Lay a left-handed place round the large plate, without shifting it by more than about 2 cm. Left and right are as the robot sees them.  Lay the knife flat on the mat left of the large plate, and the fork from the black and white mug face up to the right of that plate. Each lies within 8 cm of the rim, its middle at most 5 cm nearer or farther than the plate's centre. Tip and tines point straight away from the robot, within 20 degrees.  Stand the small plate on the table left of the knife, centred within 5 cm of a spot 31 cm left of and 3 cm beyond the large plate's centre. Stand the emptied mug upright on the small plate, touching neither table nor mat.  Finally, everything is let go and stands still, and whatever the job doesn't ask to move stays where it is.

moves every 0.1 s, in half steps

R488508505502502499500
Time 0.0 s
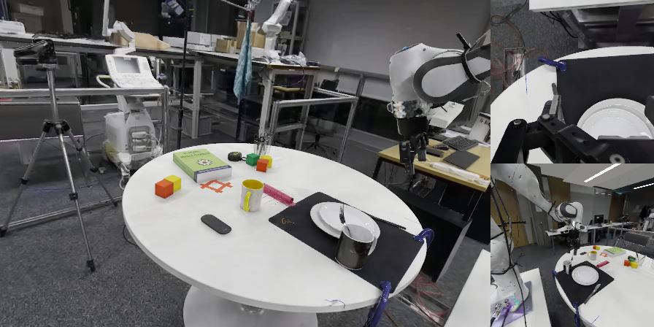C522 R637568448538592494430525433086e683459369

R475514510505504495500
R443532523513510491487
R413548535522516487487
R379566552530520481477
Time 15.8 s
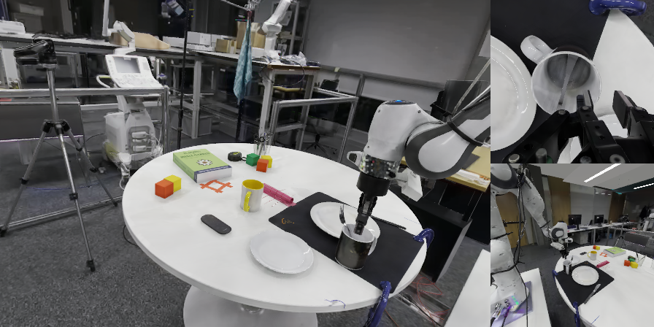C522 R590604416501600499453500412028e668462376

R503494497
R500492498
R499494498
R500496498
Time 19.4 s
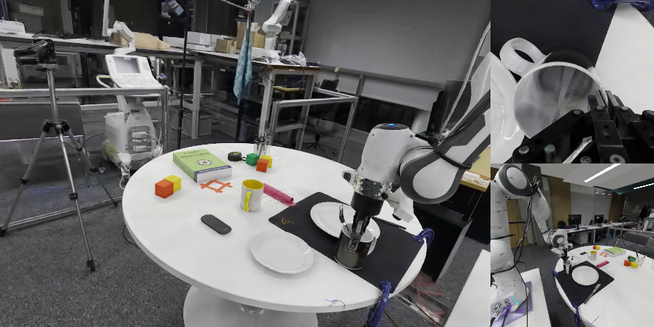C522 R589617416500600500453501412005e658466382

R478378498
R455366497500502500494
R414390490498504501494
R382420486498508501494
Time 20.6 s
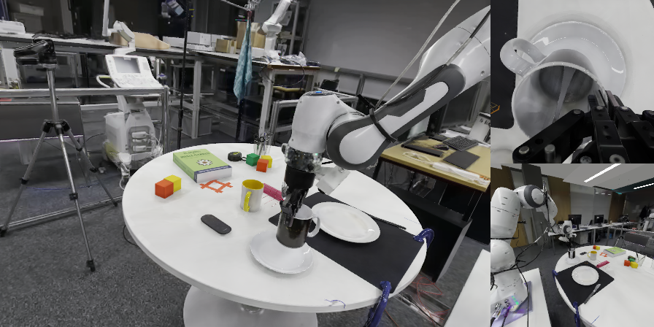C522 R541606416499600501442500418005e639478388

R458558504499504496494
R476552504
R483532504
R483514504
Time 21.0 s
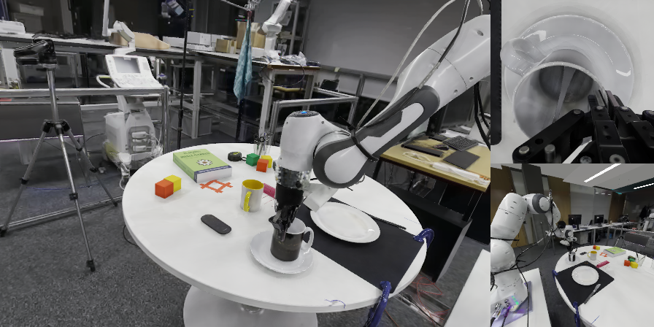C522 R539616416501600500441500419005e633485391

R483500502
R485496502
R487498501
R487502501
R487502501
R487502501
R487502501
R487502501
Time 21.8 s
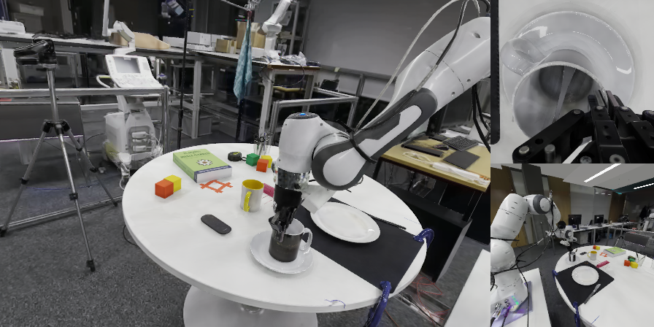C522 R538617416501600500441501419005e632486391

R490502499
R494502500
R496502499
hold
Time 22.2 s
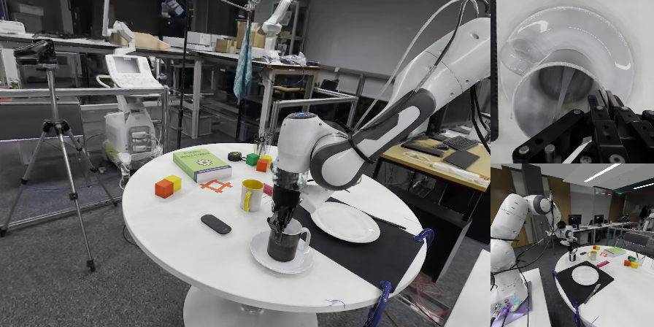C522 R537617417500600501441501419005e631486391

hold
hold
R500502498498500500522
R500502498498500500522
R500500498498500500522
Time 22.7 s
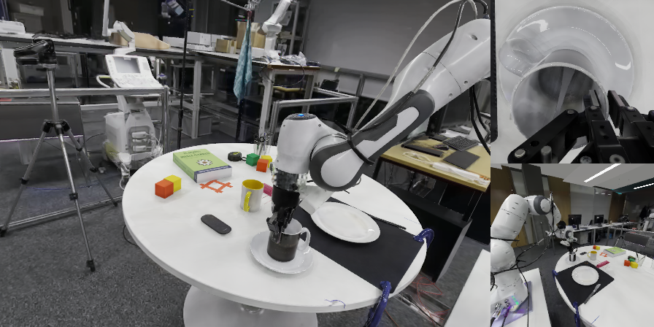C522 R537618417500600500441501419019e631487391

R500494498500498500512
R502474499
R502458499
R504424499500498500505
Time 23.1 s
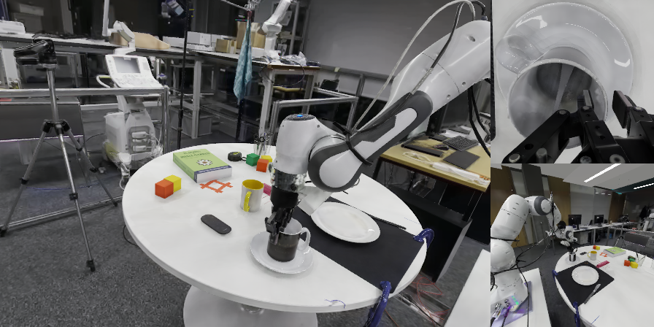C522 R535618417500600501441500419028e631487391

R511392499
R532384504
R555384510497498495500
R594418526495498495500
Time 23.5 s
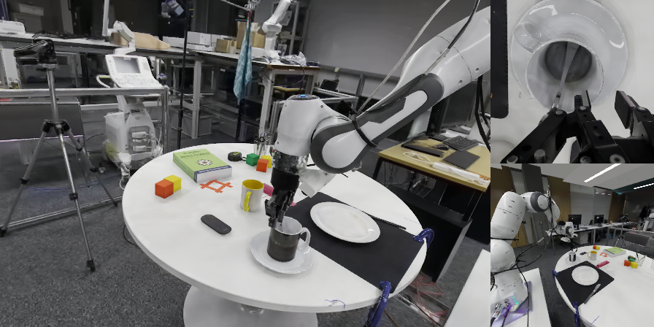C522 R534606420498600503441501420032e635482390

R630452541493496494500
R666480555491494494500
R682492563493494496500
R685494566494492499500
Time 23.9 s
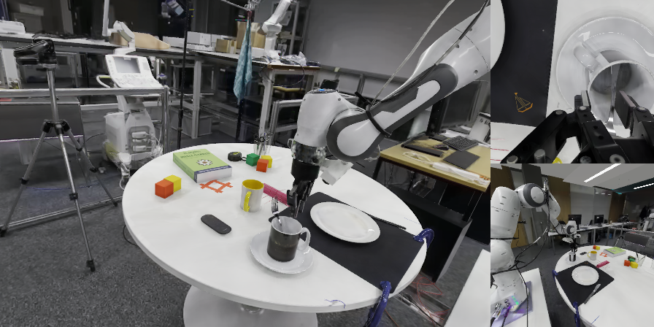C522 R549604430501600502441502419032e642477391

R684492565496492501500
R681492561496492501500
R679490560495494503500
R675490559495494503500
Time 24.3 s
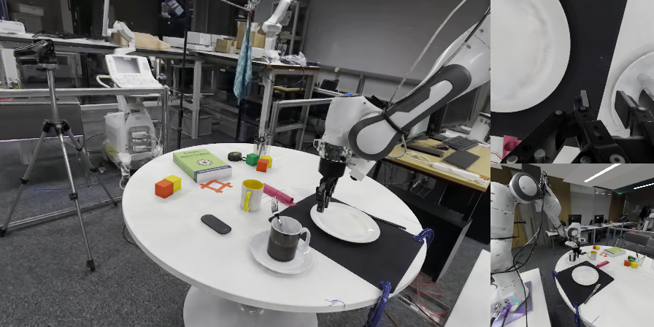C522 R575607446502600501443502418032e653472393

R673492559497494503500
R671492558497492503500
R669494558497492505500
R667494559497492505500
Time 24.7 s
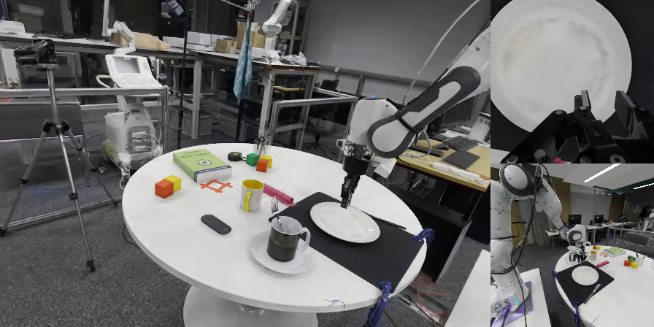C522 R599609459503600501445502417032e661469395

R665494559497494505500
R660494559499494506500
R658494559499494506500
R654496558499492506500
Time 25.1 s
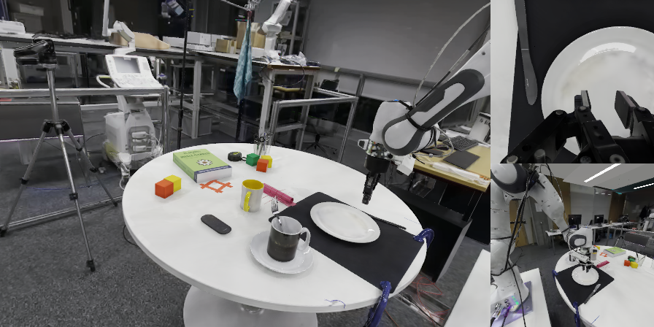C522 R622610473502600501446502416032e667468398

R652498559497492503500
R636514551497494503500
R617532544499494506500
R579554529499494506500
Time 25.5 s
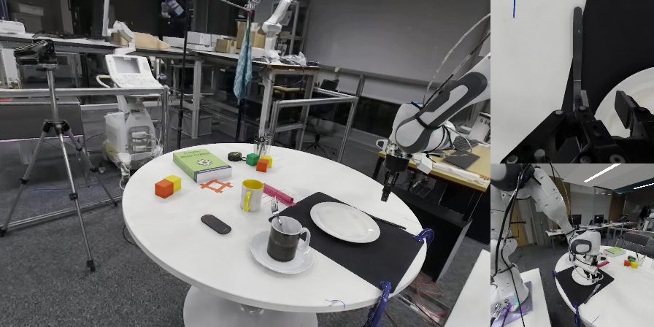C522 R643613483503600501447502415032e671469402

R551568517497494505500
R526568504497496505500
R510560502497496505500
R502540500
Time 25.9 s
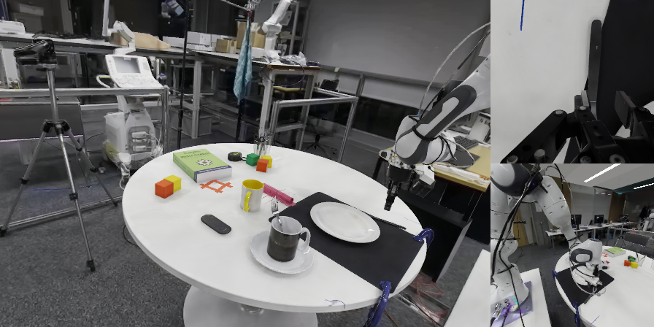C522 R648623485503600500449502414032e671473409

R498522500
R498506500
R496496499
R497492497
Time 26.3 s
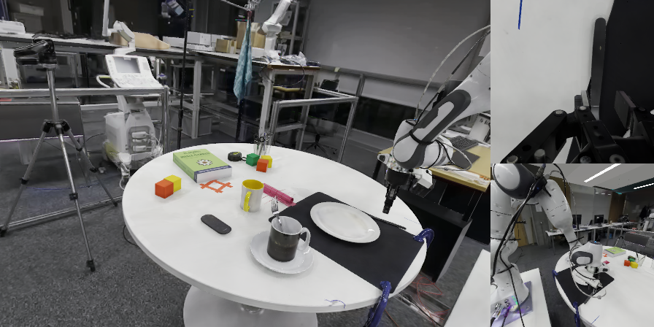C522 R648626485503600500449502414032e670475411

R497492495
R498494493
R500494494
R500494494
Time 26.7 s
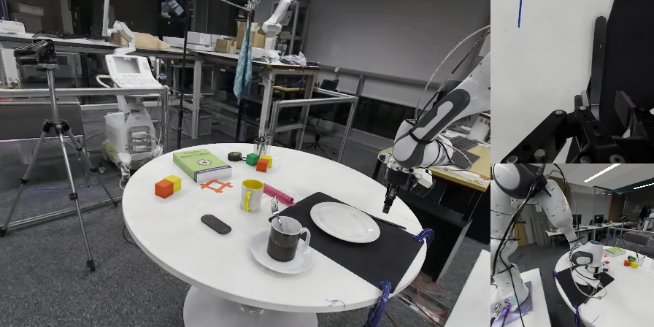C522 R648625486501600500449501414032e670475411

R500494494
R500494494
R500494494
R500494494
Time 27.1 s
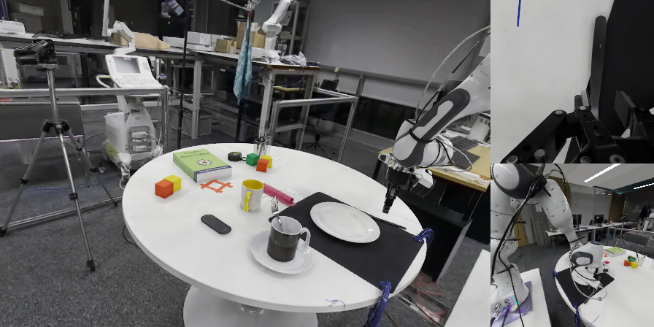C522 R648626486500600500450500414032e670475412

R500494494
R501494494
R501494494
R504496493
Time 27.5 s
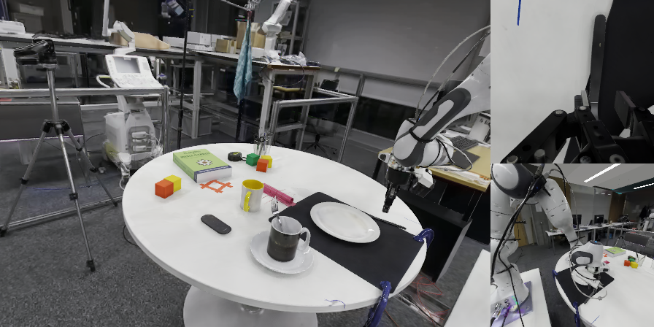C522 R648625486500600500450500414032e670475411

R504498493
R501500494
hold
hold
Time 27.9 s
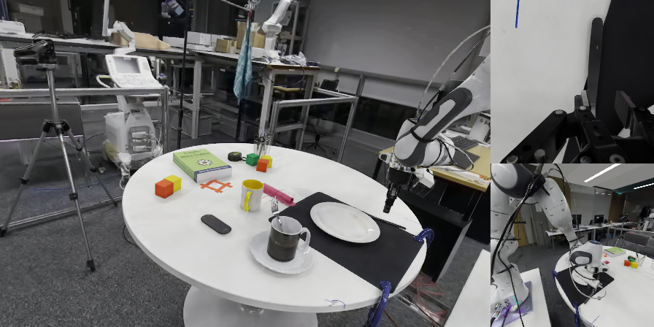C522 R648625484500600500450500414032e671475411

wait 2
R501506502
R501512502
R501514502
R503520503
R503526505500502498500
R503528505
R502532507
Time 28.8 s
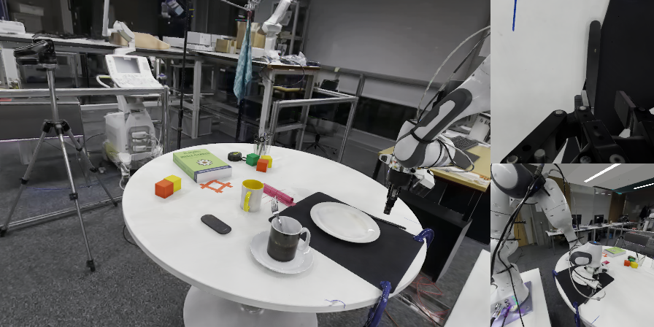C522 R649626484500600499450499414032e671475411

R504536509
R503534513
R503536513
R502536515
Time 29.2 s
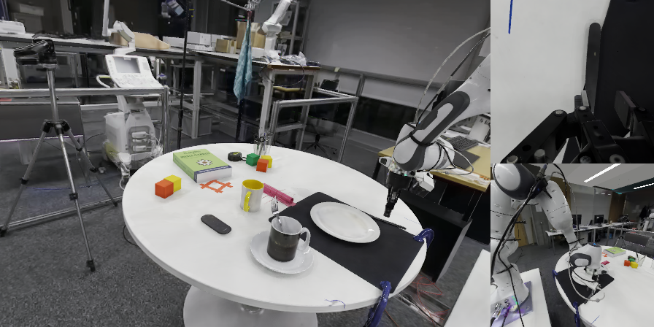C522 R649628483501600499450499414032e670476412

R502534515504504501500
R500534516
R500536516
R498534514
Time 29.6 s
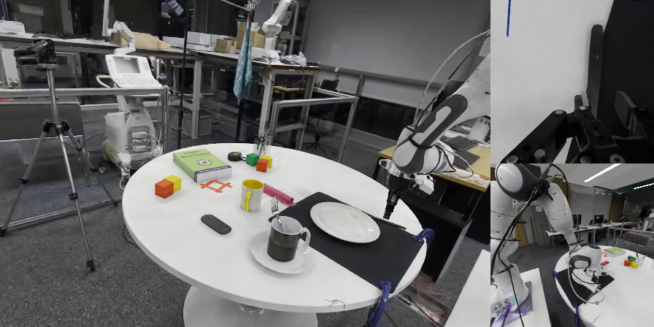C522 R650631483500600499449499414032e670477414

R497536514
R496536516
R494534515
R494536517
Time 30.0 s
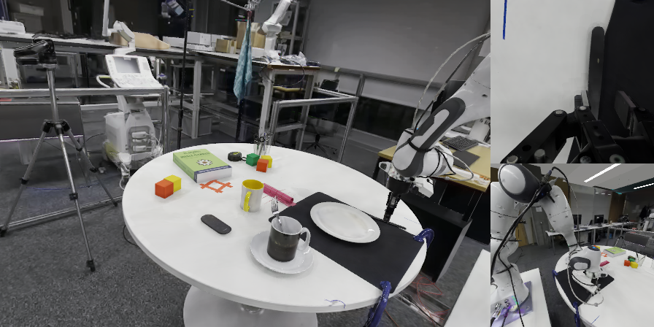C522 R650633483501600499449500414032e669478415

R494538517
R493536519
R493536519
R493538521
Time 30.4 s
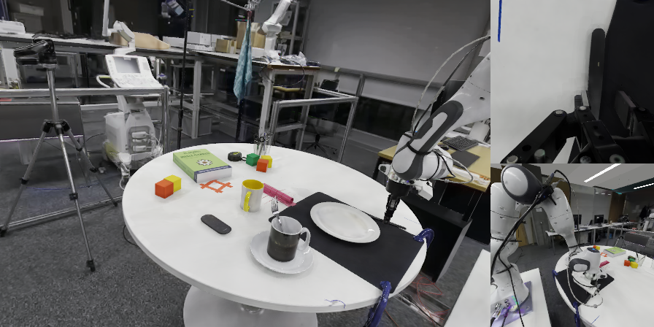C522 R650635482501600499449500414032e669480417

R493536521
R492538523
R492538523
R491538520
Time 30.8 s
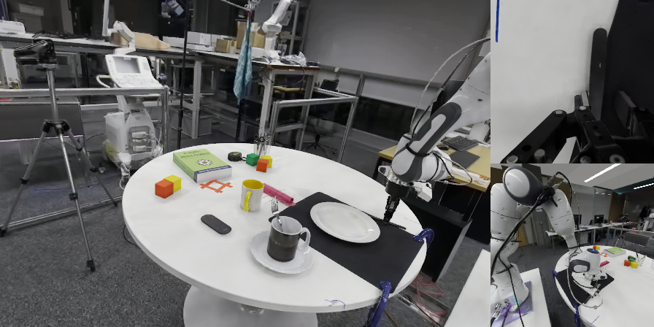C522 R650637482501600499449500414032e669481418

R500500500500500500500
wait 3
R500502500500500500468
R500502500500500500468
R500500498500500500470
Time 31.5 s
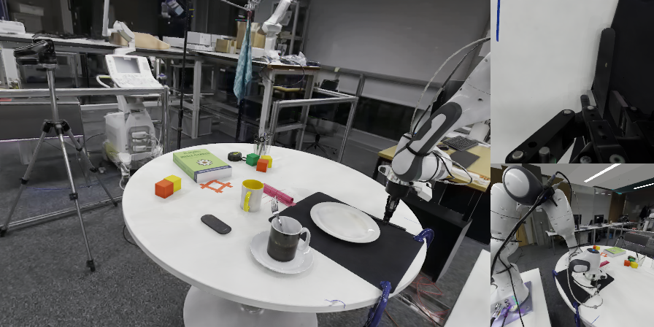C522 R650636483500600499449500414017e669480418

R501500496500500500480
R500500498500500500486
R500500498500500500486
R500498498500504500486
R500496498500508500490
R500490498500520500490
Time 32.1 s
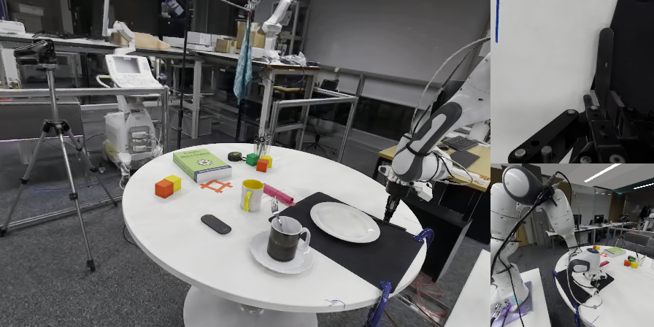C522 R650636482500600499447500415014e669480417

R500484500500532500490
R500466500500532500490
R500450500500526498490
R497422495500518498490
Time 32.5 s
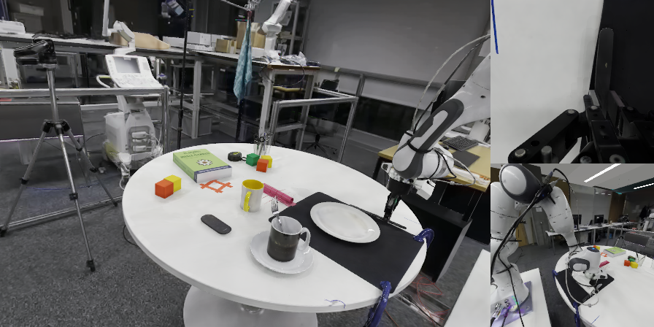C522 R650633483499600500437500422014e669478415

R494398492499510498490
R470398474499508498490
R449408458499506498490
R414438433499508498490
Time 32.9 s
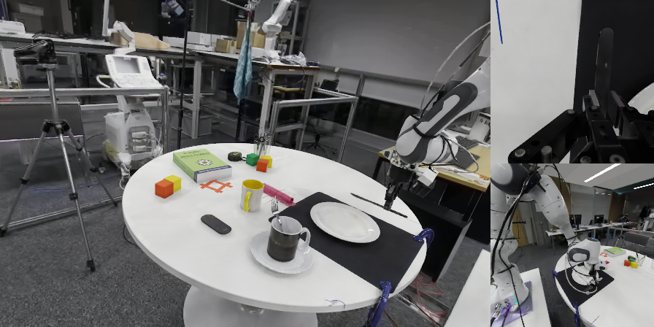C522 R645620481498600500434499425014e670472406

R389466416499508496490
R373486406499508496490
R366496404499508496490
R365498408499508496490
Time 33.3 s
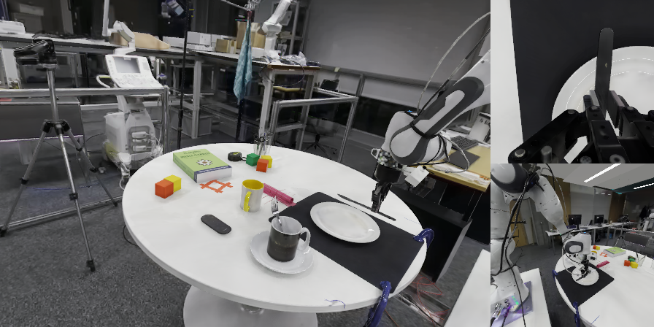C522 R625617467498600499432498427014e666469398

R365498414501508496490
R367496416501510496490
R364496418503510497490
R361496423503510497490
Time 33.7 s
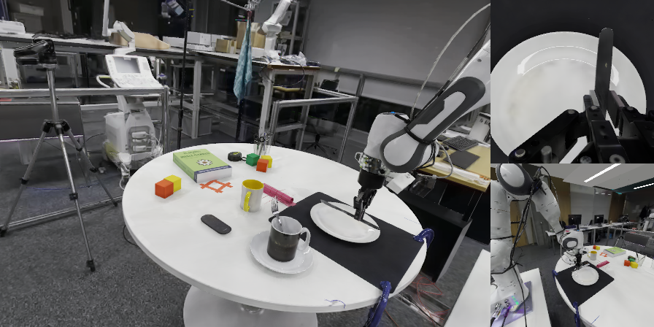C522 R605617451498600499429498429014e661469394

R356498426503508495490
R365514437501508494490
R378532446501508494490
R412564471500506494490
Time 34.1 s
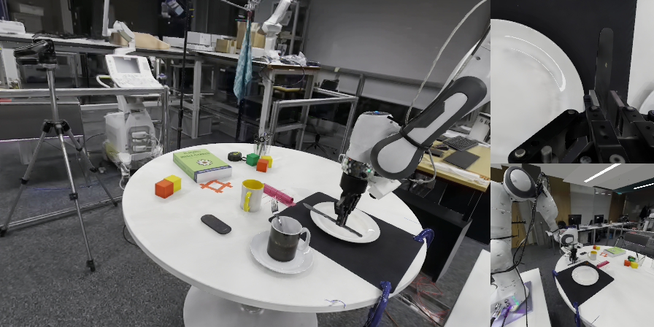C522 R586616439498600500427498431014e655470391

R440588491500506494490
R465598510501504494490
R474596520
R478580521
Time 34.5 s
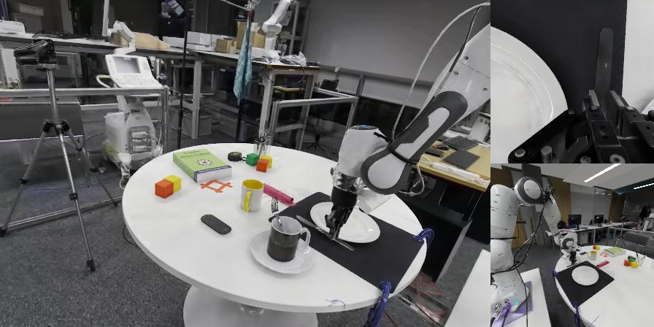C522 R583627436500600498426499433014e647475395

R480564522
R480546522
R480536522
R482530522
